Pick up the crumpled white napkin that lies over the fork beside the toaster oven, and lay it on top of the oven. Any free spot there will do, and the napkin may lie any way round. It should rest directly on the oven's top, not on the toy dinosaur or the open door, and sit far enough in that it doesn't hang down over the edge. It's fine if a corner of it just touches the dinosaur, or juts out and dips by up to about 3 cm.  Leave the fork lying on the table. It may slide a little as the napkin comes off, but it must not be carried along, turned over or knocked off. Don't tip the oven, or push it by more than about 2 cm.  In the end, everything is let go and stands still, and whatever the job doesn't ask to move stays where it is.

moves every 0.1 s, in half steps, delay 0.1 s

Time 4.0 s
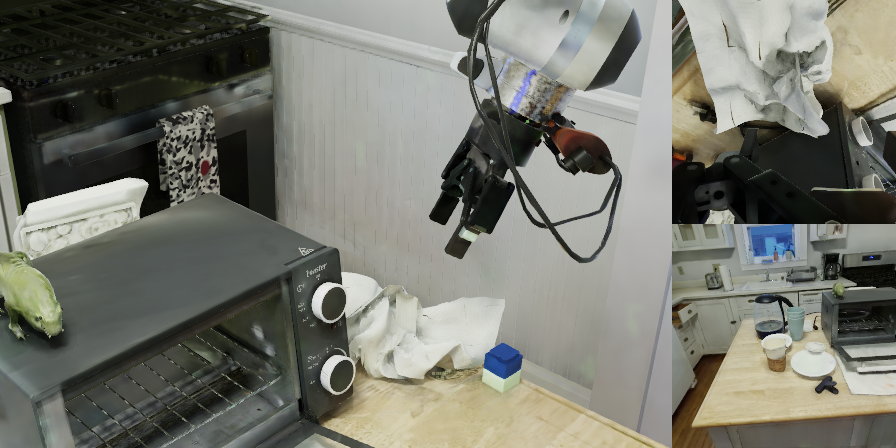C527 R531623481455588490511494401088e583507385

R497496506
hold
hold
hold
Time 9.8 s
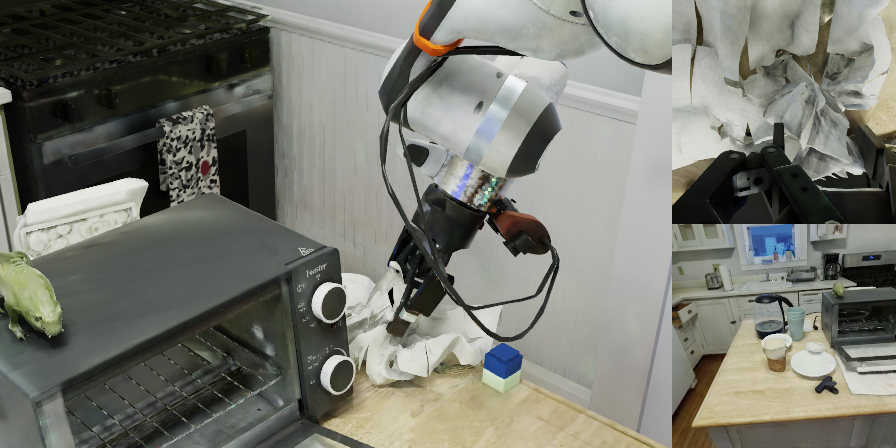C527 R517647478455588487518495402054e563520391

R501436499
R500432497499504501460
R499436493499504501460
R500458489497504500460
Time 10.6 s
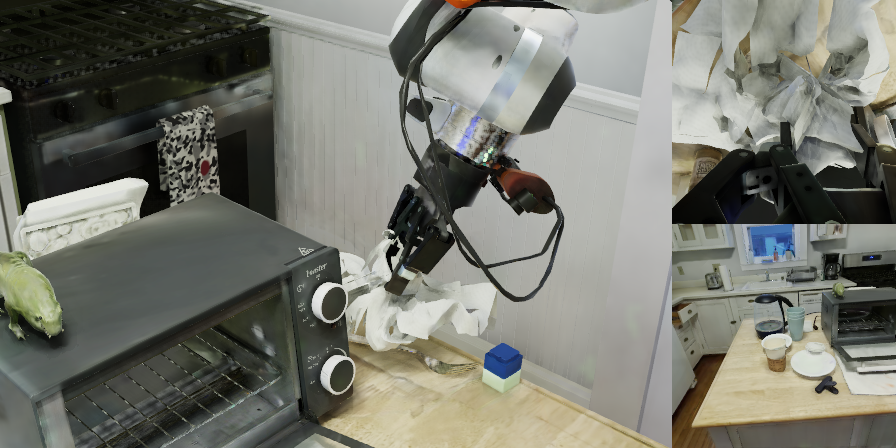C527 R516635479453587488518496402045e571514389

R503504489
R502502493
R502502496
hold
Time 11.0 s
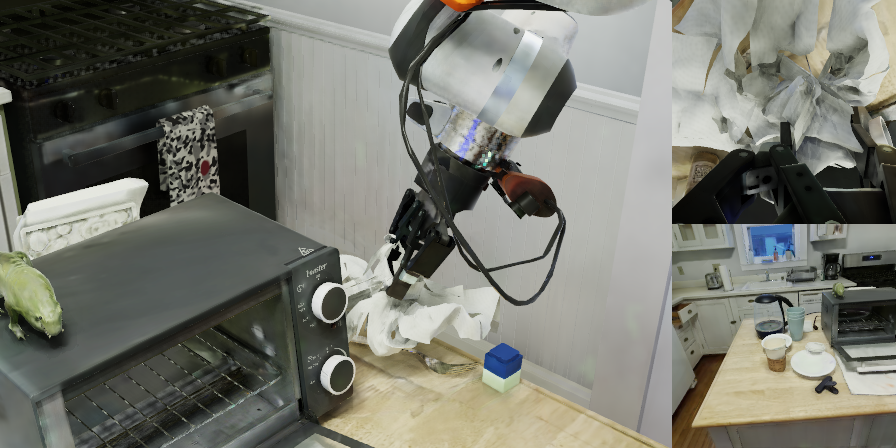C527 R517635478454588488517495402045e571514388

hold
hold
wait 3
R499474501
R499450501
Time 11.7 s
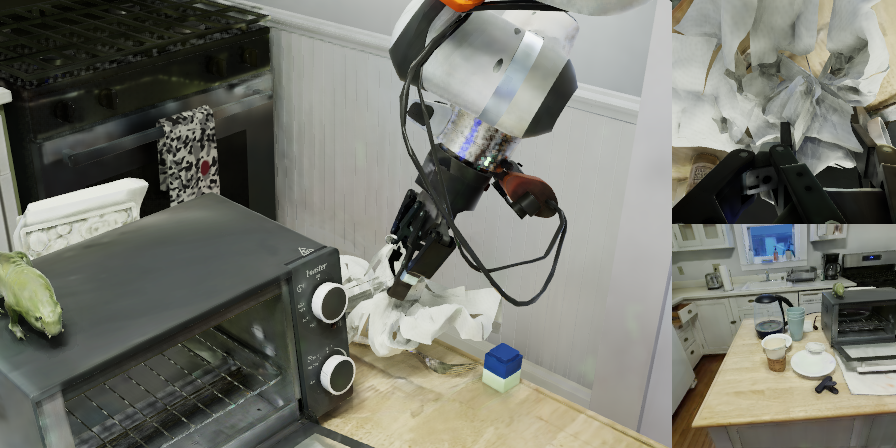C527 R517635478454588488516495401045e572513387

R497404500
R494366500
R492338500
R490326496497498506490
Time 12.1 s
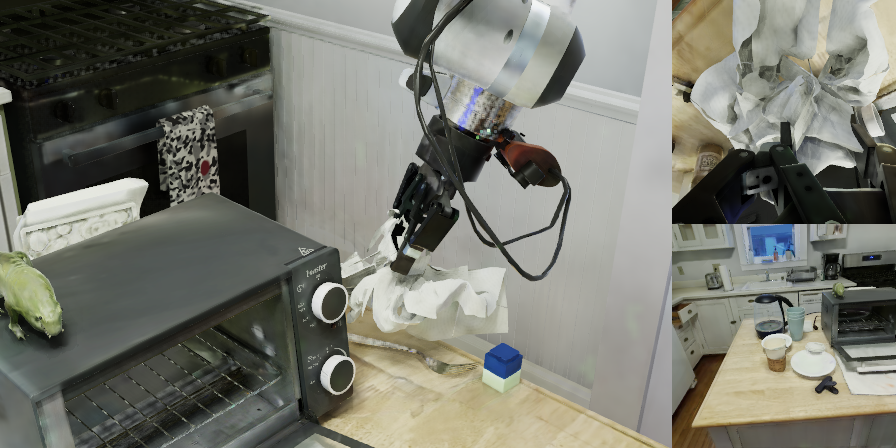C527 R518621479457590489516496401045e580509385

R493324490496498507490
R493326487496498507490
R479332478497498506490
R467336471497498506490
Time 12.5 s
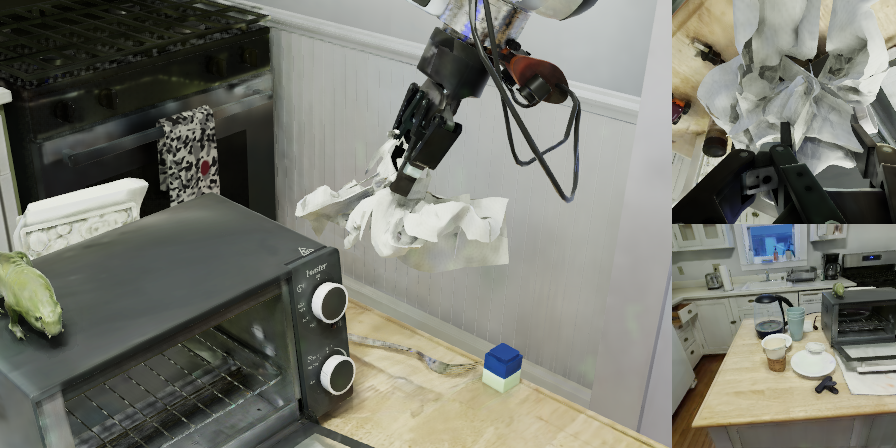C527 R517597479456589489516496401045e596503384

R450362462497488503490
R440386455500478500490
R430420453504466496490
R423446454509458492490
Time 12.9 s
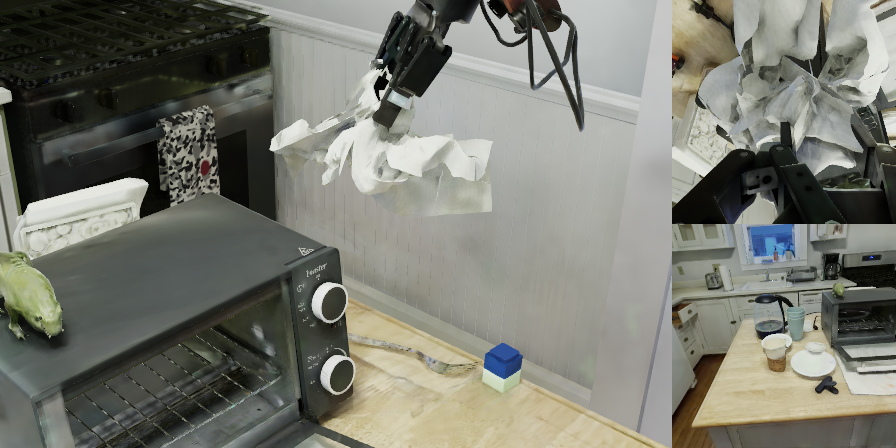C527 R509578473454587485523495403045e604502383

R439468467510464490490
R434484472510464490490
R427492470510460490490
R426494468509462495490
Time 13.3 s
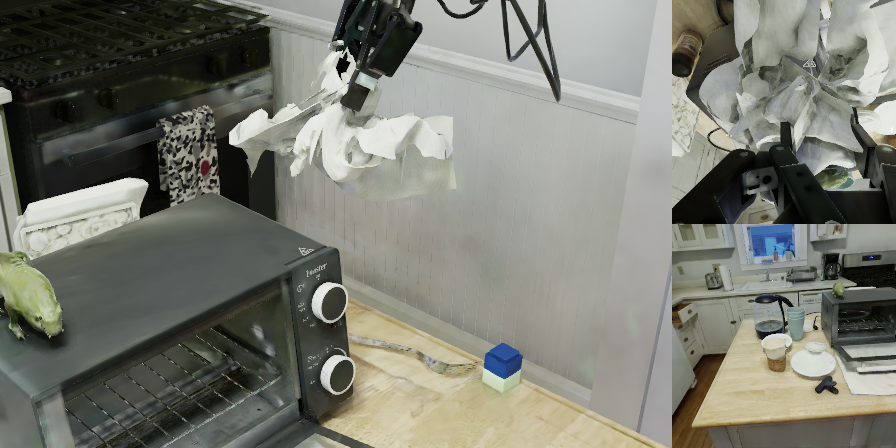C527 R501574466460589480539497408045e598503382

R416496467509460495490
R410498464509458495490
R412500465509460495490
R407502467509458495490
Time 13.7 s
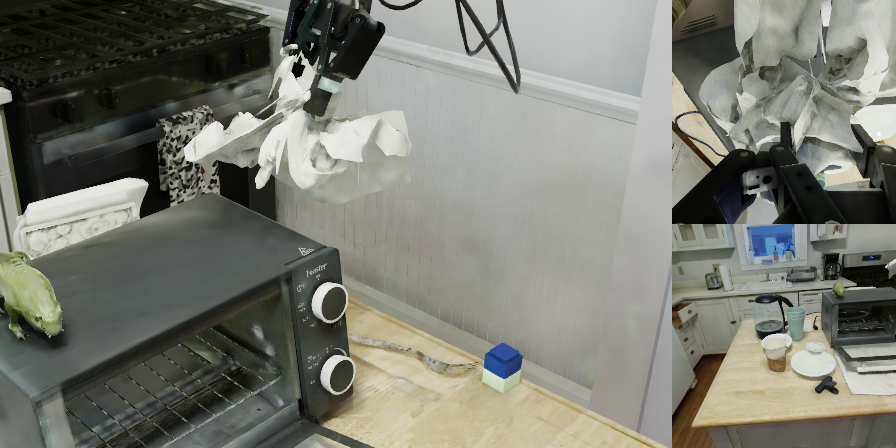C527 R490574459465591477555499416045e588505381

R406504465509458495490
R414504471507460496490
R419512473509456495490
R423518474509450495490
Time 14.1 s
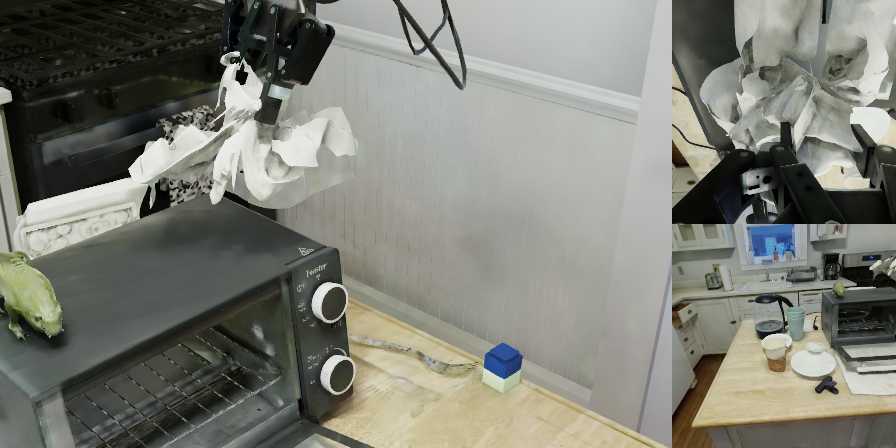C527 R480573453471592475567501426045e579507380

R426536474506460497490
R426552474504470499490
R444546484501480499490
R456552492500486500490
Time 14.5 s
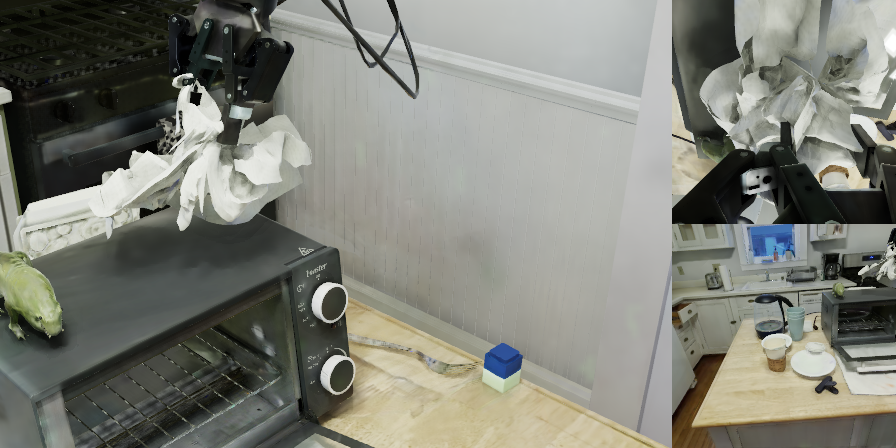C527 R471579447479594474579501438045e570512379

R466552499500488503490
R470552501500490506490
R470548501500490506490
R473546498498492507490
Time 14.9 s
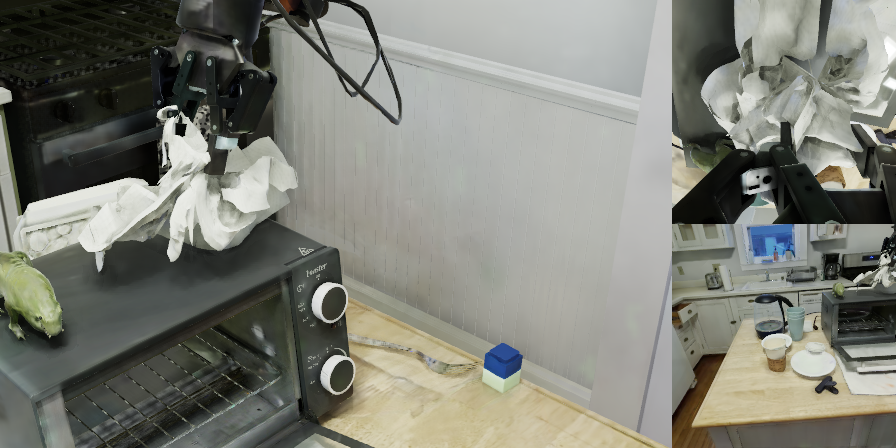C527 R468585446481595474580500440045e567514379

R477542497497492506490
R479538498497492506490
R480536500497494506490
R480534500498494507490
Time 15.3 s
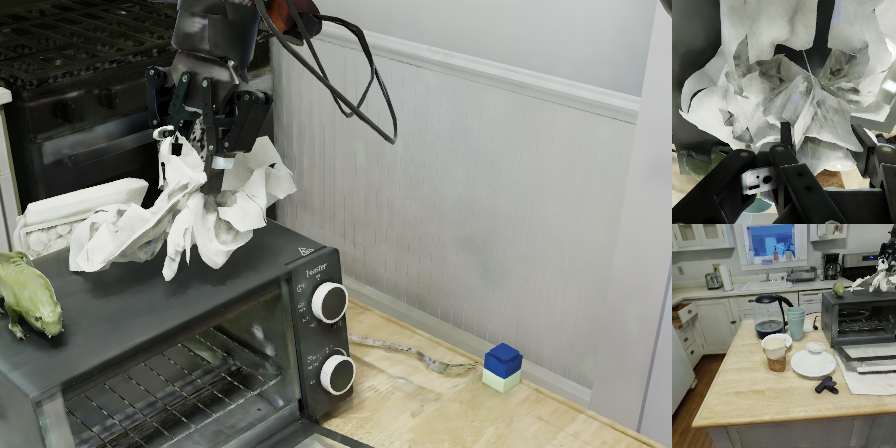C527 R468589445482595474581499441045e566514379

R480534500498494507490
R480534497498492507490
R482528498498494507490
R482522498498494507490
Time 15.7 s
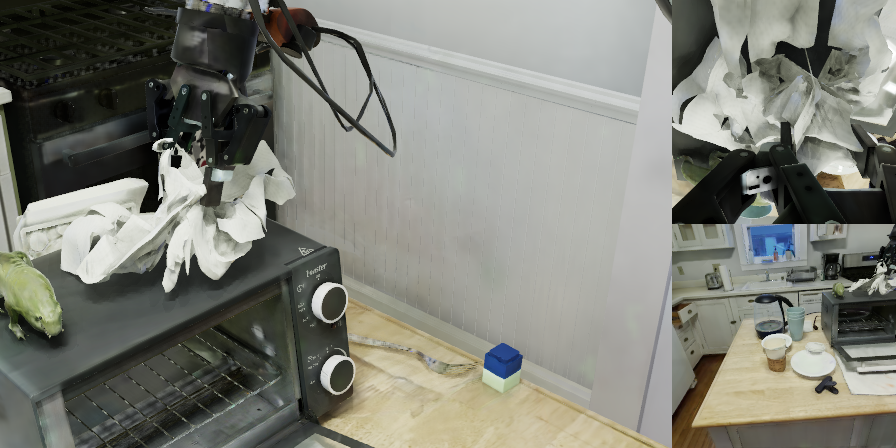C527 R467591445481595474581500441045e565515379

R483516500497494506490
R483514500497494506490
R483514500497494506490
R483514500497494506490
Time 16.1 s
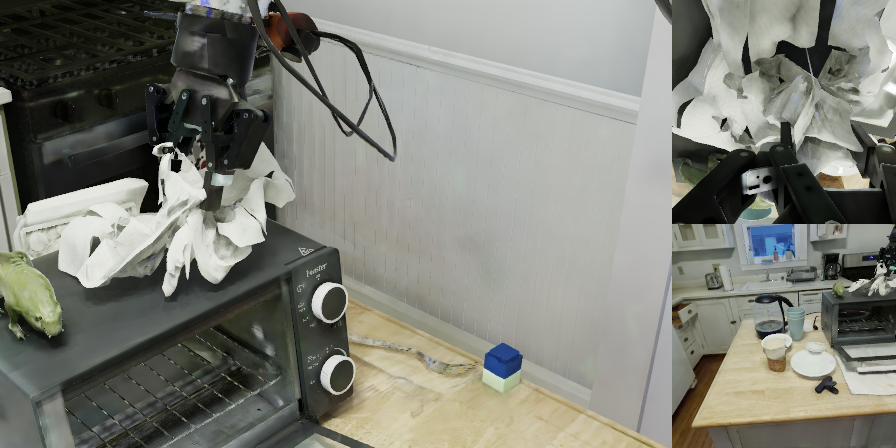C527 R467592445481595474581500442045e565515379

R484512501498496504490
R487510504
R491504505
R494498503
